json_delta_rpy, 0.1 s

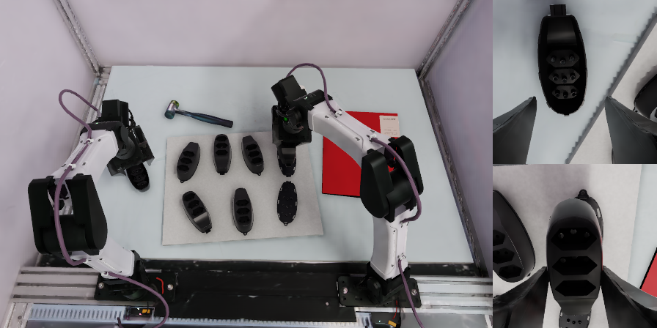R 396 -83 96, 41 7 -91, 6 -100 -5, 52. L 316 347 78, 34 13 -93, 46 -89 4, 68. Camera -160 21 945, 49 1 -87, 2 -100 0

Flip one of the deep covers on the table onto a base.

{"right": {"position": {"x": -0.7, "y": -0.3, "z": 0.7}, "rotation": {"roll": -0.2, "pitch": 0.4, "yaw": 0.1}, "grip": 0.13}, "left": {"rotation": {"roll": -0.1, "pitch": 0.0, "yaw": -0.1}}}
